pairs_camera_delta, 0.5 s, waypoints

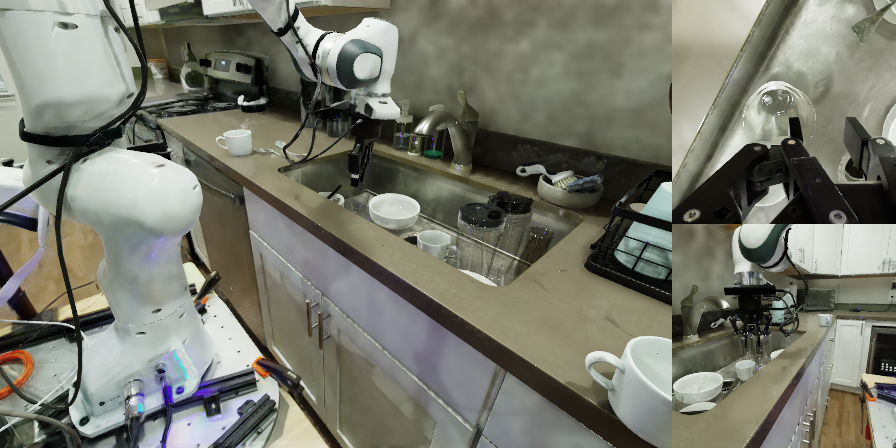R 55 -113 830, -10 86 50, 35 -44 82, 37. Camera 349, 0 -87 -50

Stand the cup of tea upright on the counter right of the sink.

position x=+111 y=+142 z=-79 rotation rx=+7.6 ry=-22.6 rz=-0.9 grip=+5
